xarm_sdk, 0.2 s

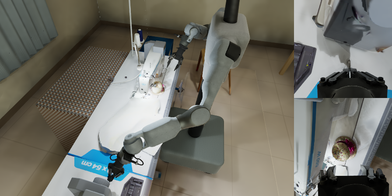R 297 -30 189, 33 41 -85, -86 -23 -45, 66. L 471 825 21, 36 53 -77, 88 7 47, 5. Camera 171 1116 1068, 18 -66 -73, -96 -27 0
right.set_servo_cartesian([297.3, -29.9, 189.0, -152.0, 16.0, -66.7])
right.set_gripper_position(624)
left.set_servo_cartesian([471.4, 824.5, 21.1, 148.6, -26.3, 109.9])
left.set_gripper_position(45)

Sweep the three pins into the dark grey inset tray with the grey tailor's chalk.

right.set_servo_cartesian([297.3, -29.9, 189.1, -152.0, 16.0, -66.7])
right.set_gripper_position(630)
left.set_servo_cartesian([443.5, 824.6, 21.1, 149.0, -26.6, 109.7])
left.set_gripper_position(0)
